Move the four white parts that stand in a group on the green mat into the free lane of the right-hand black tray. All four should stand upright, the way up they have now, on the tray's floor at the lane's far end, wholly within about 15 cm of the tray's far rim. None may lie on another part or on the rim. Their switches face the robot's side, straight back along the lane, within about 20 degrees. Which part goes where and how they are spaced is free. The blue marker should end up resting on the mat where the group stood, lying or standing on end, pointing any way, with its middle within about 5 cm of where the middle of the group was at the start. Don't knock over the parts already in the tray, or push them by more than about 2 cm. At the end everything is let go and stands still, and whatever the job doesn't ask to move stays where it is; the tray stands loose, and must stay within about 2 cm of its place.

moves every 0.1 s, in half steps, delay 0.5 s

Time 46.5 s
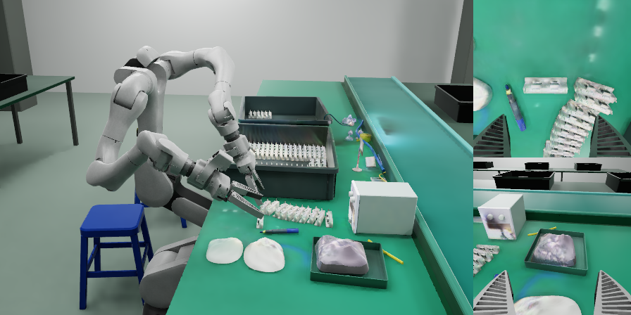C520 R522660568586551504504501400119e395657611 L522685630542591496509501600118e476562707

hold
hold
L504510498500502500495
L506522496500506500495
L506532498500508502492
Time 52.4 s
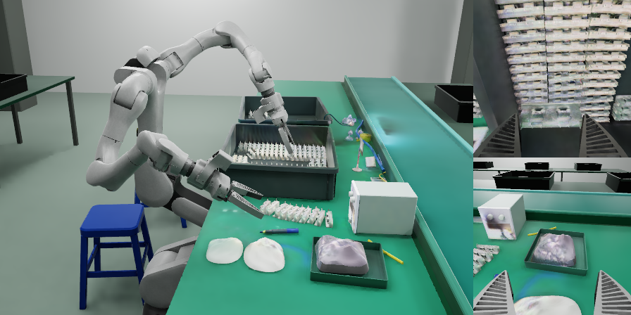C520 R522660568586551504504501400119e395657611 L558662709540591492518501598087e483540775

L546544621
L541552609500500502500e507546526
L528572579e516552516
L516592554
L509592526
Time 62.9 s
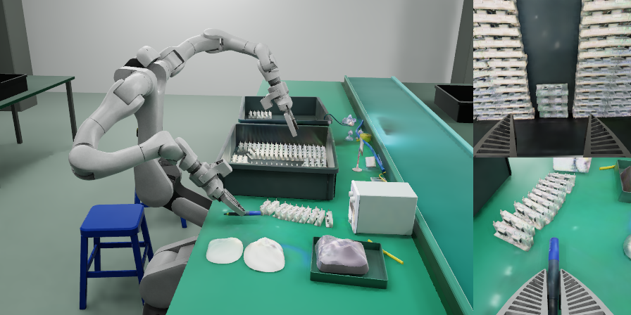C520 R506700634566575510512503401015e375642599 L567661763540591492519501598100e468548806

hold
hold
hold
R502500500500500500534
R500500500500500500534
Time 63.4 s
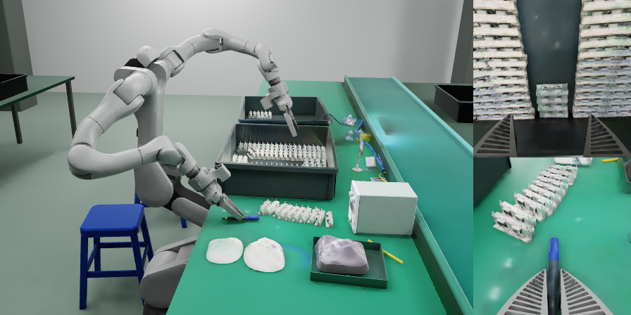C520 R505704634565575510512503401015e372641600 L567661763540591492519501598100e468548806

R502498500500500500521
hold
hold
hold
hold
R494484498
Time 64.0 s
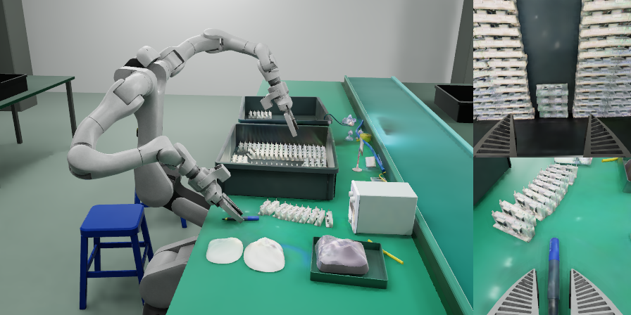C520 R505704634565575510512503401047e372641600 L567661763540591492519501598100e468548806

R488470498
R478450495
R472436493
R464436485
R461438477
R461452477
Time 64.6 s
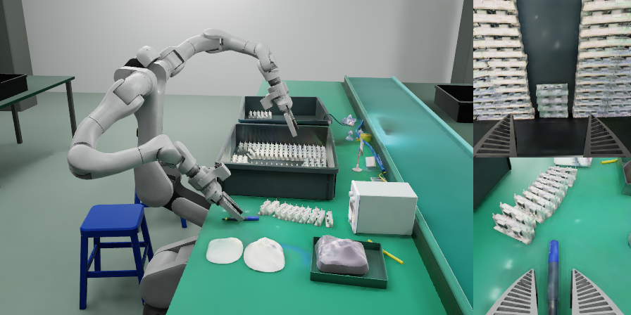C520 R505702634566575510512503401049e372641600 L567661763540591492519501598100e468548806

R465462481
R472472485e470466491
R476478489e474462489
R486490498
R494500502
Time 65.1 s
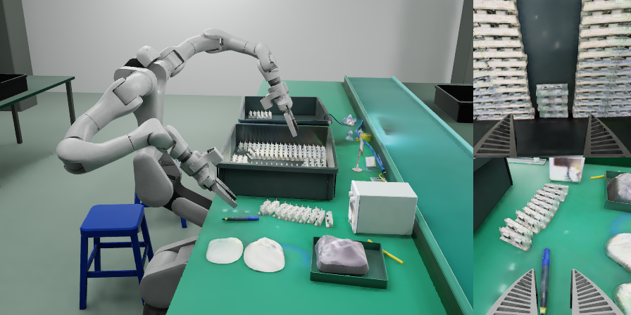C520 R499685629566574510512503401049e368637599 L567661763540591491519501598100e468548806

R498498502
hold
hold
hold
hold
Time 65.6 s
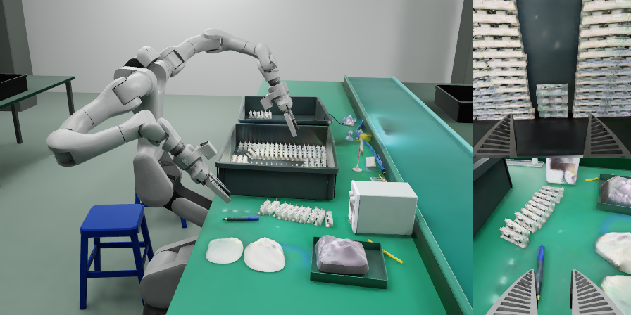C520 R493679626565575510512503401049e364631597 L567661763540591491519501598100e468548806

hold
hold
hold
hold
hold
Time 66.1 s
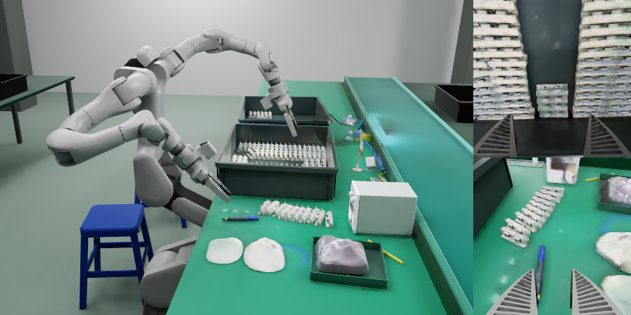C520 R493679626565575510512503401049e363631597 L567661763540591491519501598100e468548806

hold
hold
hold
hold
hold
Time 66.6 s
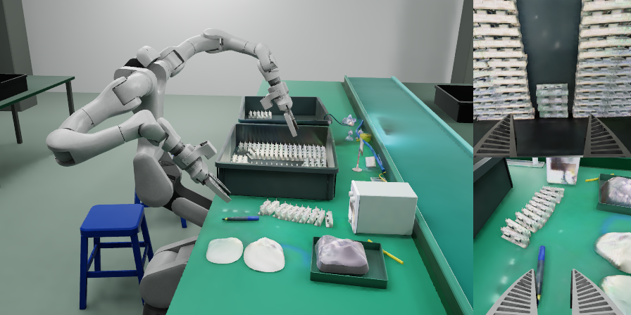C520 R493679626565575510512503401049e363631597 L567661763540591491519501598100e468548806

done
